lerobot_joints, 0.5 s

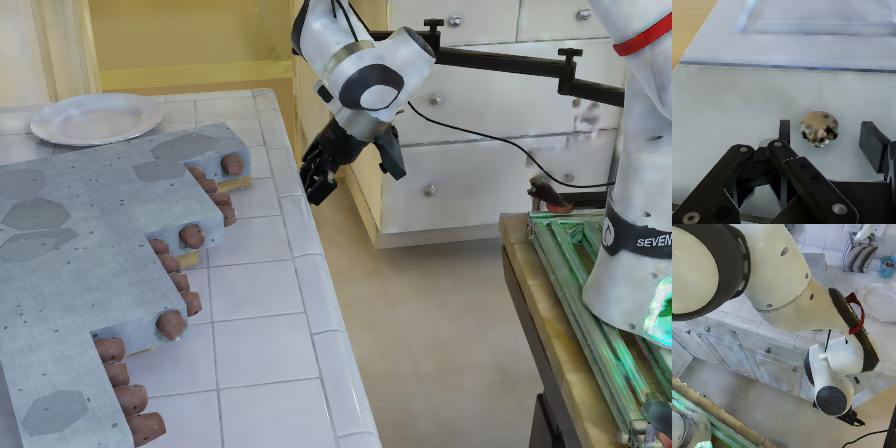R joints -10 39 -31 -125 118 147 -146, 436 -385 -120, 55 -13 -83, 0 99 -15, 57. Camera 449 866 569, -5 -86 -51, -100 6 0
{"j1.pos": -10.4, "j2.pos": 39.2, "j3.pos": -31.4, "j4.pos": -124.9, "j5.pos": 118.5, "j6.pos": 147.0, "j7.pos": -146.2, "grip.pos": 64}

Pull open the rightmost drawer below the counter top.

{"j1.pos": -10.7, "j2.pos": 41.7, "j3.pos": -31.0, "j4.pos": -122.7, "j5.pos": 119.5, "j6.pos": 146.9, "j7.pos": -145.6, "grip.pos": 52}
